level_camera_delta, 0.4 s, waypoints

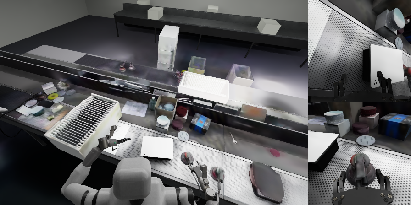R 366 1171 428, -19 28 94, 98 1 19, 72. L -213 1082 581, 48 72 50, 82 -57 2, 72. Camera 1286, 2 72 70, 100 -3 0

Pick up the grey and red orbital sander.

R493559538500500500501 L500500500
